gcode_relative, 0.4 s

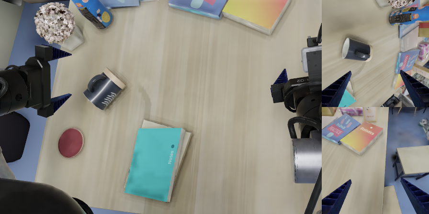R 442 -221 137, 80 12 -59, 15 -99 0, 103. L 419 341 205, 53 -9 -84, 82 -22 54, 103. Camera 150 -202 866, 25 38 -89, 11 -93 -36

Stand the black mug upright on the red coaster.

T2 G91 G1 X-2.5 Y4.5 Z-10.4 A-9.4 B6.4 C12.0 S103.4
